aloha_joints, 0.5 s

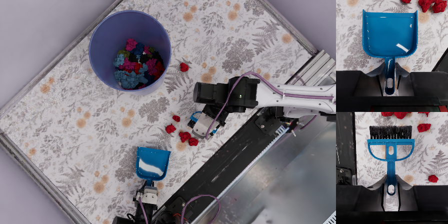R joints 39 88 73 -69 -20 -62, 194 -108 135, -12 33 -94, 97 24 -4, 18. L joints 24 38 19 -51 53 67, 157 250 59, 51 -65 -56, -79 -61 -2, 21. Camera 271 37 970, 3 -3 -100, -70 -72 0
[0.418, 0.665, 0.326, -0.890, 0.923, 1.172, 0.24, 0.689, 1.529, 1.281, -1.204, -0.341, -1.088, 0.21]

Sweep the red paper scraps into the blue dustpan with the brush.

[0.063, 0.751, 0.294, -0.820, 0.927, 1.213, 0.00, 0.543, 1.459, 1.010, -0.973, -0.490, -1.214, 0.00]
